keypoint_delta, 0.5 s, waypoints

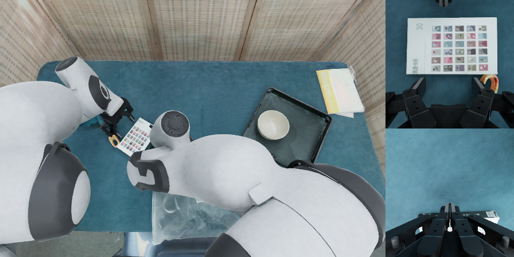R -129 827 272, -28 95 16, -52 -1 -85, 1. L -256 833 341, 26 95 -19, -52 -2 -85, 70. Camera 863, 1 93 37, 100 -1 0

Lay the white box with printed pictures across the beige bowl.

R495509505496500499501500506 L501511510500502499504499507
